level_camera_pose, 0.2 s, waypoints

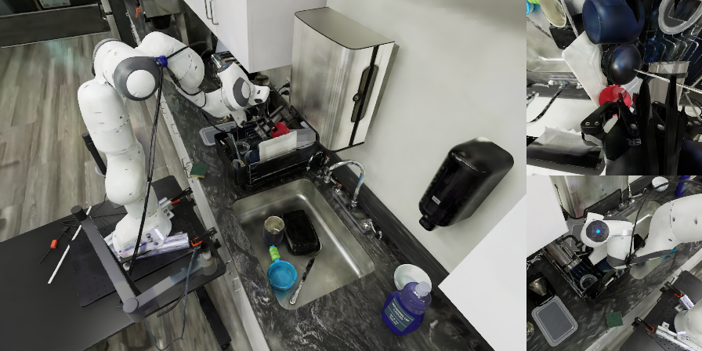R 44 786 1067, 54 84 8, -33 12 94, 28. Camera 1172, 0 71 70, 100 0 0
R511696517554584508467512594028

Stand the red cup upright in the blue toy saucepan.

R514698519553584510466510594025
